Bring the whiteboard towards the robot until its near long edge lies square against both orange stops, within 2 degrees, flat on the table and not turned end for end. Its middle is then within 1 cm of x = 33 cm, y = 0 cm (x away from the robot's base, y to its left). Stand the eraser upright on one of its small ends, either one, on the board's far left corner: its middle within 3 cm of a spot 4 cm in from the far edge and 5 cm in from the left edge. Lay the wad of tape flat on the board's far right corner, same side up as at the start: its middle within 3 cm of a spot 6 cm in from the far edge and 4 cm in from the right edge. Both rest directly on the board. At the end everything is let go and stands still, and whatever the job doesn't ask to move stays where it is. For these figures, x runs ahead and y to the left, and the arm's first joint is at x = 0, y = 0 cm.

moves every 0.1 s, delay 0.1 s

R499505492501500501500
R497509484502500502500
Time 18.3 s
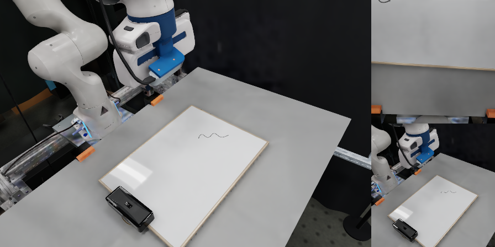C544 R481582369500600500435500424080e389506442

R495516471503500504500
R494520460504499505500
R496519459503498505500
R497519455504498506500
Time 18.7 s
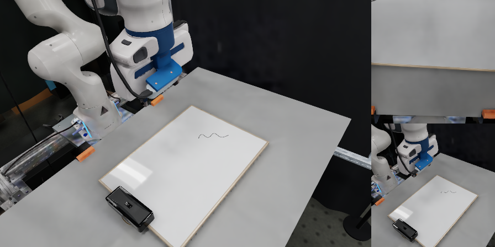C544 R478587364497600503434500425080e392505438

R498520454504498506500
R497519454504498506500
R496520452504498506500
R496520452504498507500
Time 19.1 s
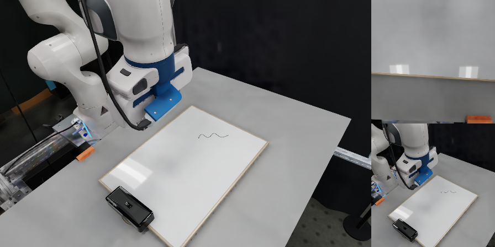C544 R476594352492599508434501424080e401504430

R496519453504498507500
R495520453504498507500
R495520453505498507500
R494519454505498507500
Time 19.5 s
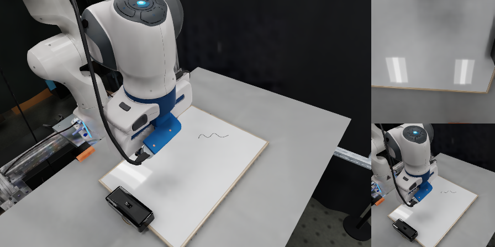C544 R475601340487599511435500424080e410505420

R494519453505498507500
R494518454505498507500
R495517457505498507500
R496511467504498506500
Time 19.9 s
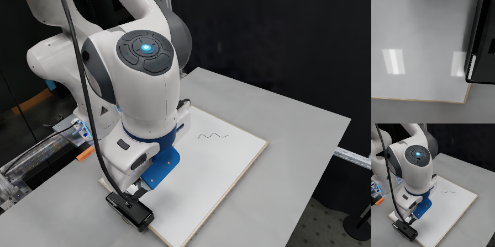C544 R472608328482597516435500424080e419509410

R497509471504498505500
R497506475503498504500
R497504478503498504500
R497503480503498503500
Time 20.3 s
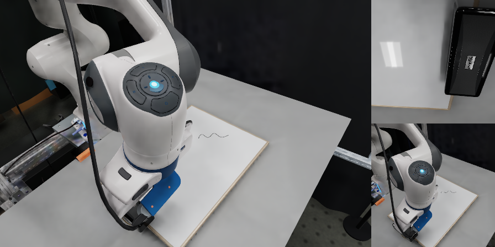C544 R472612320478596519435500424080e425512403

R497502483502498503500
R497502485502498503500
R497501486502498502500
R497501487502498502500
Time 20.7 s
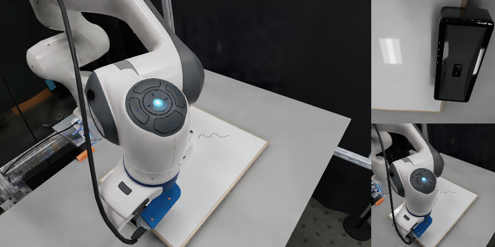C544 R471614316476595520436500424080e427515400

R496501486502498502500
R496501487502499502500
R497500490
R498499492
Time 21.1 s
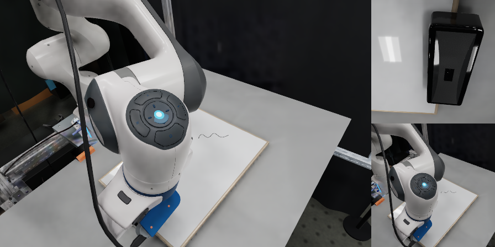C544 R471615314475595521436500423080e429516398

R499497494
R498496495
R498496496
R498496496
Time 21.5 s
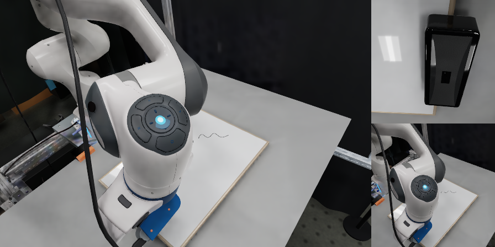C544 R471616313475594521436500423080e429517397

R498497496
R499498497
hold
hold
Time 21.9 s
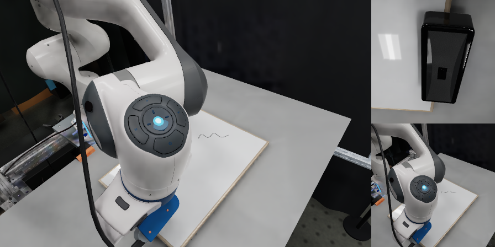C544 R470615312474594522436501423080e429517396

hold
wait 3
R496508504501500501500
R491517506502500502500
R484529510503500504500
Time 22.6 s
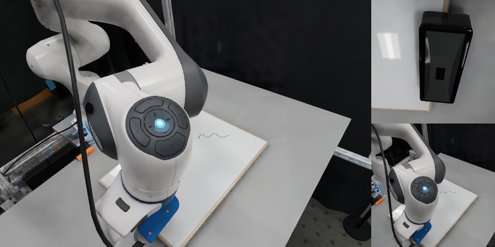C544 R470615312473594522436500423080e430517396

R477539513504500505500
R477539514503500504500
R479538513502500503500
R482533512
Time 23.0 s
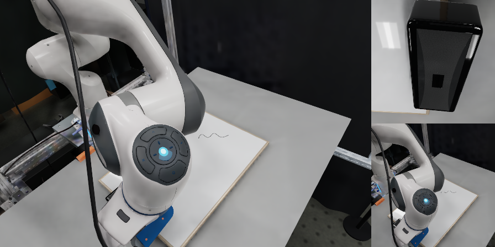C544 R465625314468591526437500423080e431519393

R484528511
R488518509
R489515509
R490513508
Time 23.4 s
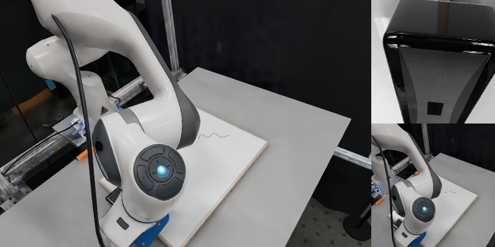C544 R461633316466590528437500423080e432521392

R491513508
R492511507
R492511507
R492511506
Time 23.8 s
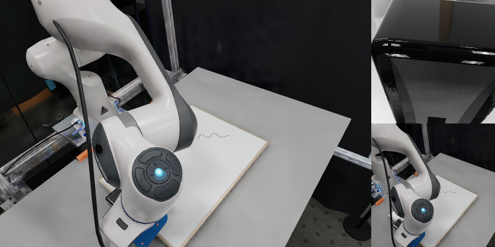C544 R460635318467590528437500423080e432521392

R492510506
R492510506
R493509505
R493508505
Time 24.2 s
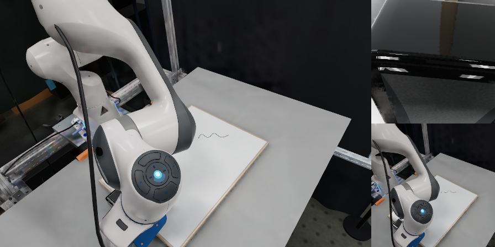C544 R459638318467590528437500423080e432521391

R493507505
R494506505
R494504504
R495503504
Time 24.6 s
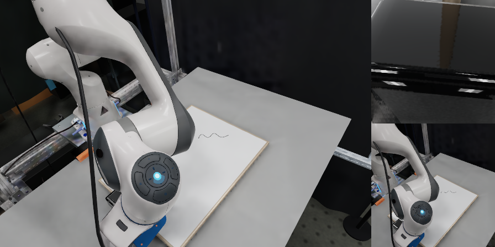C544 R459639319467590528437500423080e432521391

R495503504
R495502504
R496500504
R497497503
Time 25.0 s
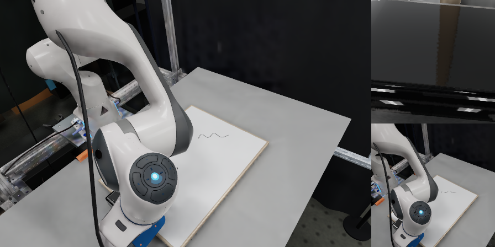C544 R458641319467591527437500423080e432521391

R499495502
R500495502
R501496501
R501498501
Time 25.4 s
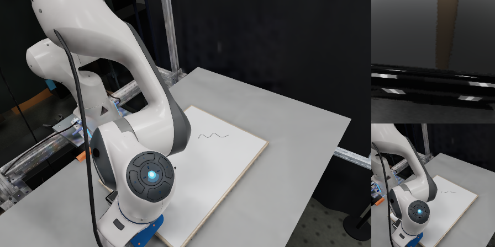C544 R458640319468591527437500423080e432521391

hold
hold
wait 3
R501501500501500501495
R501501500501500501495
